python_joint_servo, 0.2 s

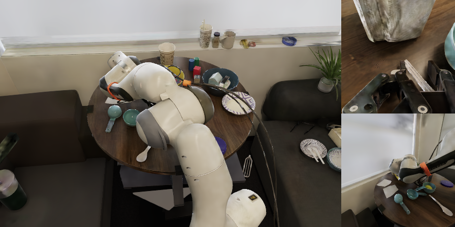R joints 34 37 -11 -80 -21 81 -38, 554 128 14, -31 -63 -71, -90 43 2, 40. Camera -306 171 897, 70 -4 -71, -6 -100 0
arm.servo_j([0.591, 0.644, -0.197, -1.402, -0.367, 1.413, -0.656])
arm.gripper.move(0.040)

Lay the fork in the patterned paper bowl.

arm.gripper.move(0.036)
